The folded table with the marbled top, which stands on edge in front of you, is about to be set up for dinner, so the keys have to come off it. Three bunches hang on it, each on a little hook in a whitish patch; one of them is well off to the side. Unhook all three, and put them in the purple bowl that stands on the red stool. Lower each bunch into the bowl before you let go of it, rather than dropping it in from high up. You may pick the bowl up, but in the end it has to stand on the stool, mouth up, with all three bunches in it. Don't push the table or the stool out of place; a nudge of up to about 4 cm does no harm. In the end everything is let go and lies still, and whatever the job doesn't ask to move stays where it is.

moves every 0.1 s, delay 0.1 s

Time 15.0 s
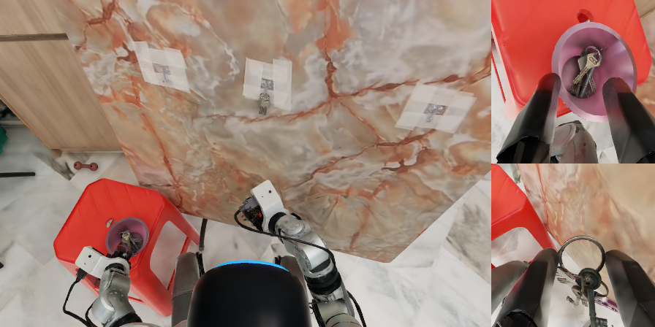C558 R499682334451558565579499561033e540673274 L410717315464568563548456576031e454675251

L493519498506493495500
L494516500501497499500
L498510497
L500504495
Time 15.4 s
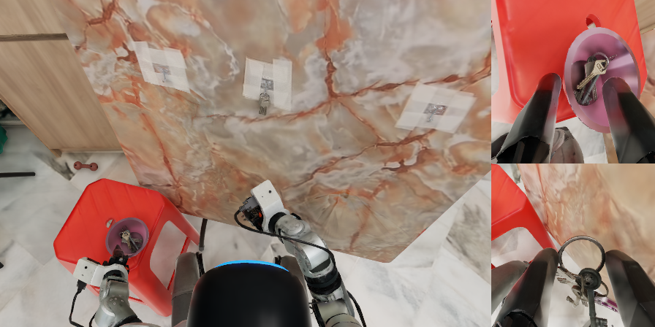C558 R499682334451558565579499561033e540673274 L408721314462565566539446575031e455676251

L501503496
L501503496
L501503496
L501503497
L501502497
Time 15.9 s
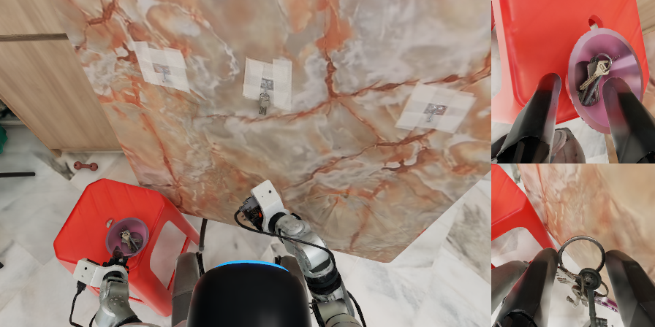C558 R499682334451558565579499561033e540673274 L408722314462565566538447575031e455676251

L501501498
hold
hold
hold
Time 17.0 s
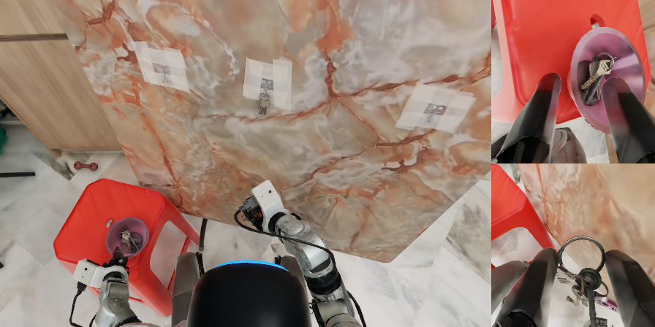C558 R499682334451558565579499561033e540673274 L407723314462565566538446575031e454675251

L488519512
L489519511
L489517510
L495512505499500499469
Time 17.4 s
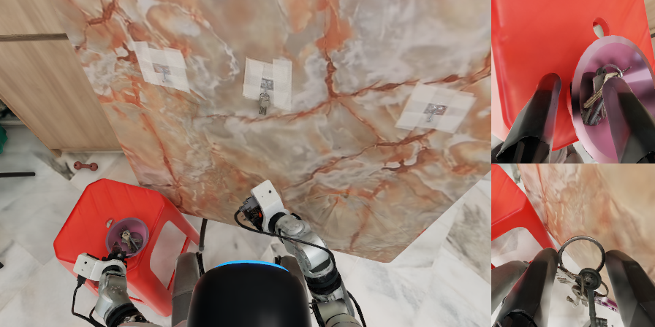C558 R499682334451558565579499561033e540673274 L404728319462565566539446575031e450674258

L498507501500500499469
L499502500500500500483
L498501500500499500492
L498500500499499500492
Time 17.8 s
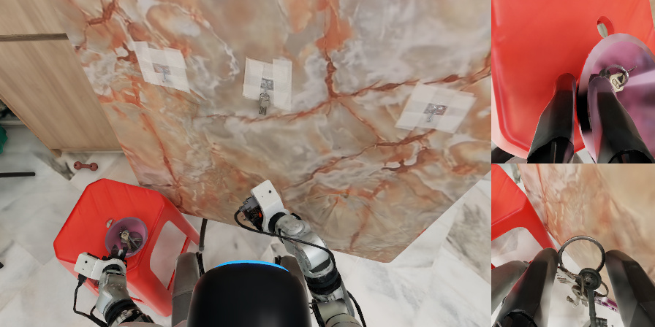C558 R499682334451558565579499561033e540673274 L403730320463565566538446575009e448673260

L498500500499500500492
hold
hold
hold
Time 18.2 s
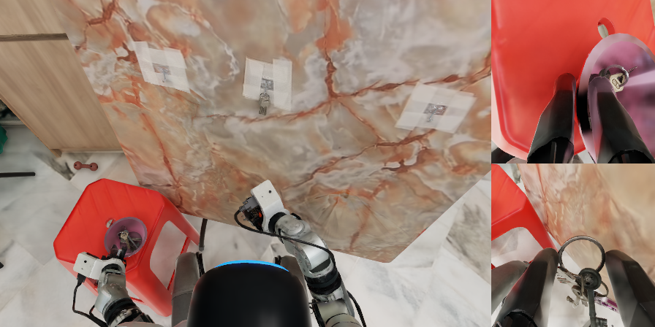C558 R499682334451558565579499561033e540673274 L402730320463566566538446575009e447673261

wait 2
L500491500
L500482500
L504468502501501500492
L509458507503503500492
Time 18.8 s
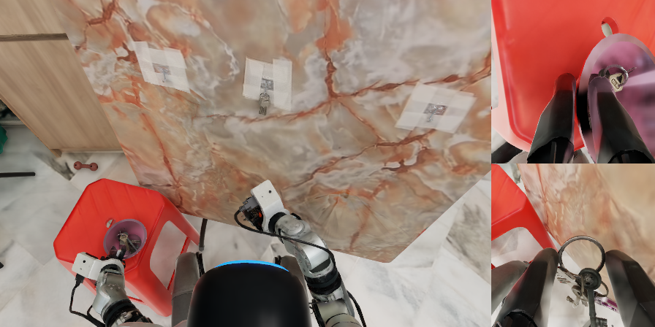C558 R499682334451558565579499561033e540673274 L403728318463568563538450577009e448674259

L527462515504512500492
L543472518504519500492
L559484522503525500492
L567489524503528500492
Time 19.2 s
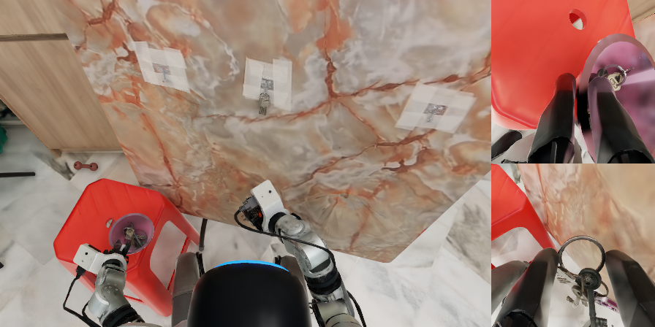C558 R499682334451558565579499561033e540673274 L412719321472568568548449571008e451675254

L571491526504530500492
L571493524503530500492
L572494522503530499492
L574495522503530499492
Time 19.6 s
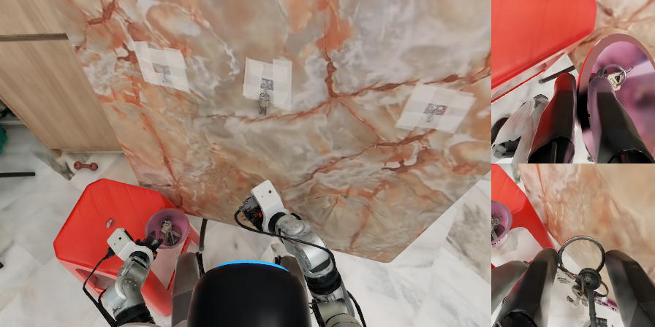C558 R499682334451558565579499561033e540673274 L435718327496568573569449551008e454675253

L574494522503530499492
L574494522503530499492
L574496519502530498492
L574497518501530498492
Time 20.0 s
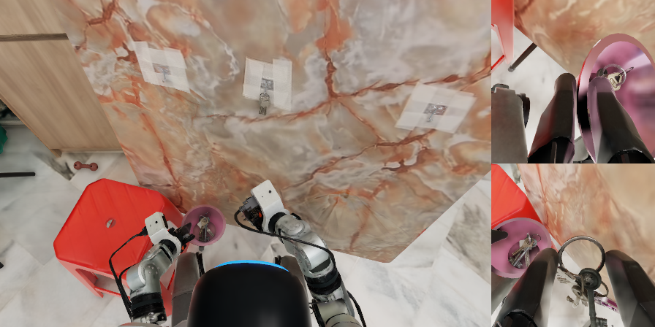C558 R499682334451558565579499561033e540673274 L456717333519567572581448527008e454675257

L568497516501528498492
L563498514501525499492
L552499510500520499493
L545498509501517498493
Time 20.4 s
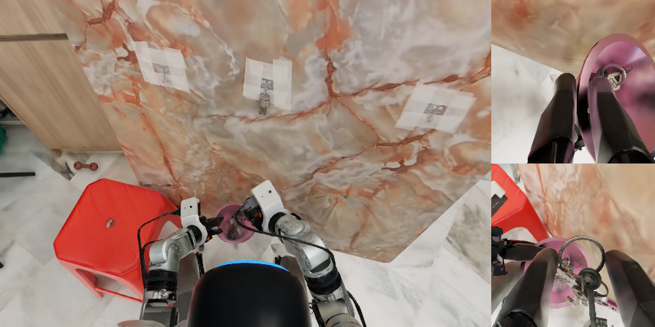C558 R499682334451558565579499561033e540673274 L480717339543567560585448497008e455673268

L529496506501511497492
L516496503501505497492
L509494503502502497493
L508492504503501497493
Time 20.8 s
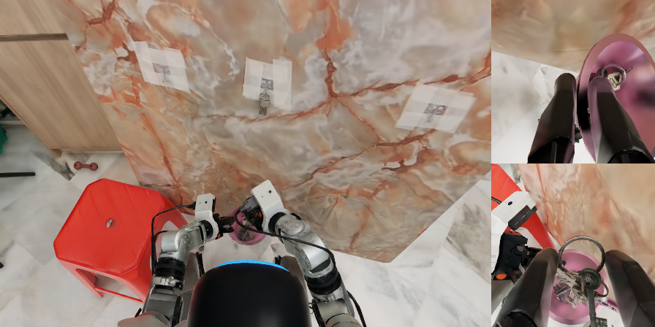C558 R499682334451558565579499561033e540673274 L487718340549568554585448488008e457672273

L508492504503501497492
L508492504503501498493
L507493504502501498492
L504494503
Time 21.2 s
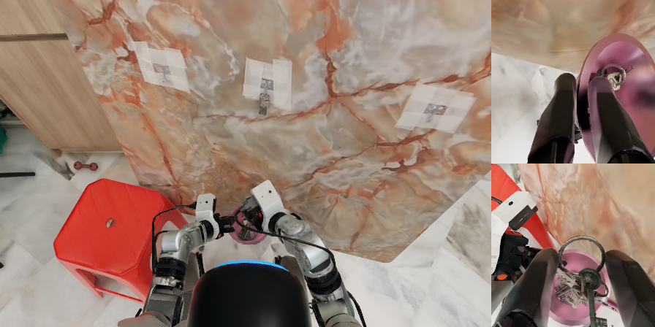C558 R499682334451558565579499561033e540673274 L489718340550567554584447487008e457672273

L502497502
L502498501
hold
hold
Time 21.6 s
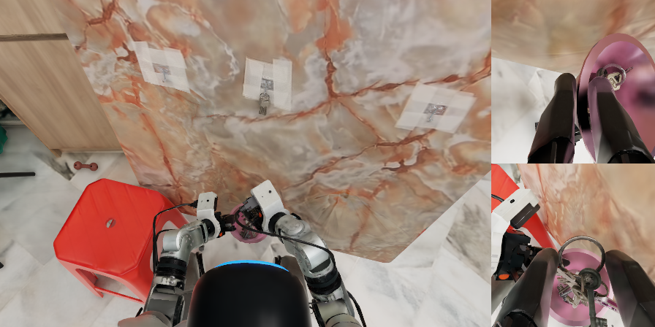C558 R499682334451558565579499561033e540673274 L489717340551566555583447486008e457672273

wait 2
R495507502500498501490
R489515503499496501490
R485526504499494500490
R485532505500494499490
R491538504500496499490
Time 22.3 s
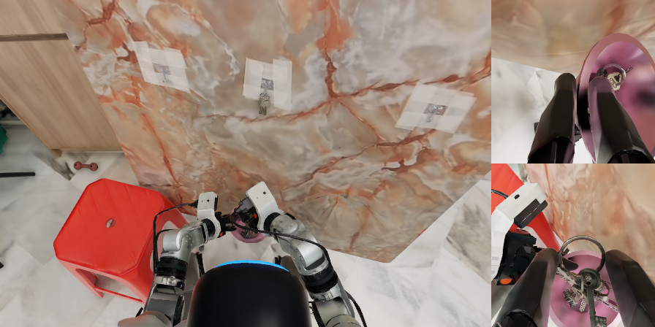C558 R495688335447558562576501565033e540674273 L490716340551566555583446486008e457672273

R496541504499498498490
R500536504498499497490
R502530506497499495490
R502525506495499495490
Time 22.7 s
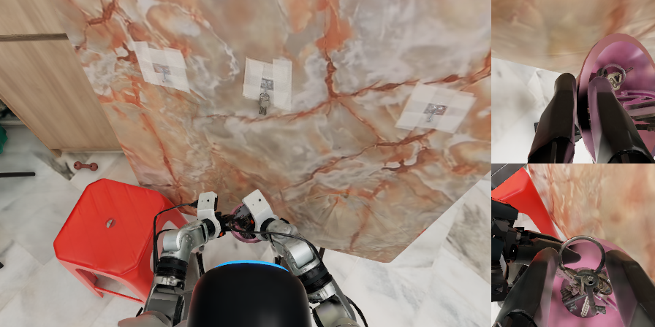C558 R494700336447561559575501566033e541674271 L490717341551566555583447487008e457672273

R502525507493500494490
R501524505493500493490
R503527503492500492490
R504520500494500494514 L500498502
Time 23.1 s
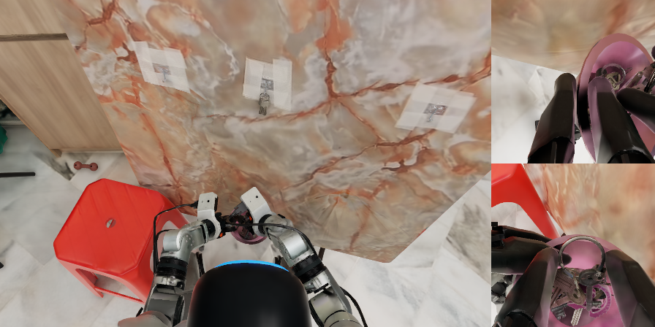C558 R494707339450566556575500566033e539673275 L489717340551567554584447487008e457672273

R504515496495500497513 L499498502
R504510495496500498512 L499498502
R502507494497499499500 L501497502
R500503497 L502499499
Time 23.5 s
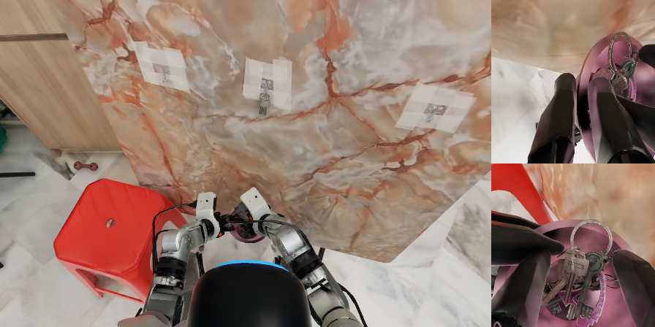C558 R495712340454571554575500566045e537672277 L489717341551566556584447487008e457672273

R499501498
hold
L500503498
L500502499
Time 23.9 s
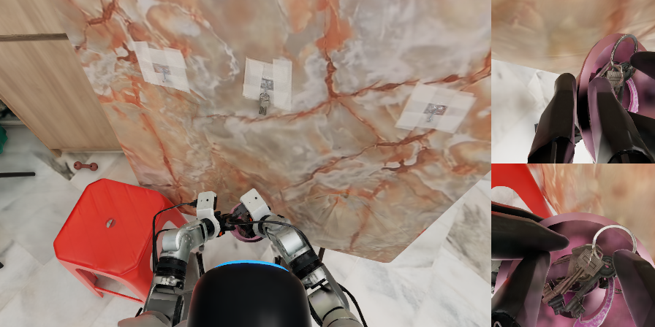C558 R495712339453571552575500566046e538672277 L489716341551565556583447486008e457672273

L499502499
L499502499
L500502499
L500502499
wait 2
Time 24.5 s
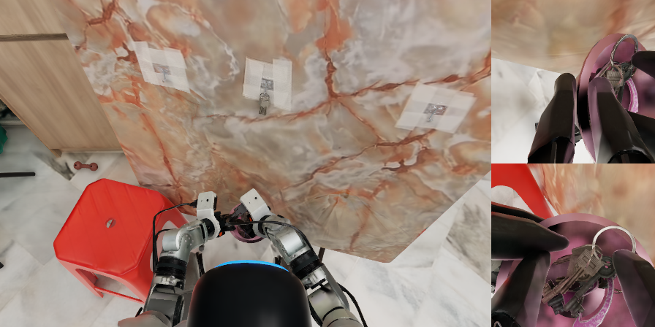C558 R495712339453572552575500566046e538672277 L489716341551566555584447487008e457672273

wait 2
R503492498
R505484495
R509466491501501501500
R514455488501503501500
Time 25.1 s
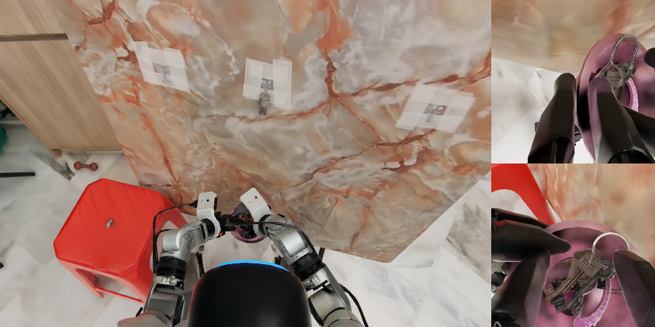C558 R495708338452570553574500567046e539672276 L489717341551566555583447487008e457672273

R515441497509509503500
R514436507516515505500
R513435518523521507500
R512438524525523508500
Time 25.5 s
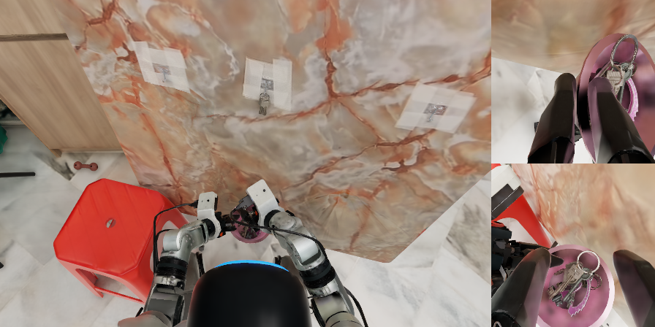C558 R498687338455560567581495559046e539673275 L490717340551566555583446487008e457672273

R513437526527525508500
R512436526527525507500
R509437521525525507495
R509439519523525506495
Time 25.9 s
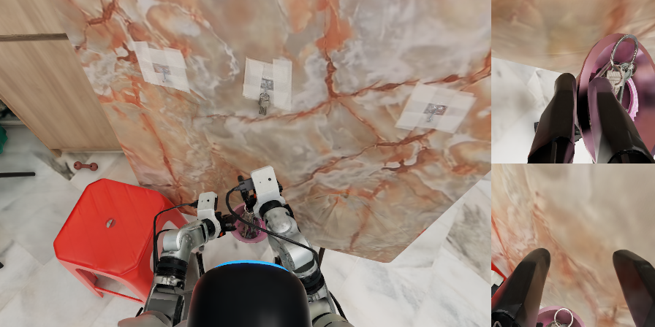C558 R501664347473530592595490531045e530673275 L490717340551566555583446487008e457672273

R506440514521524505500
R505441512519524504500
R504443509518524504500
R503446508517523504500
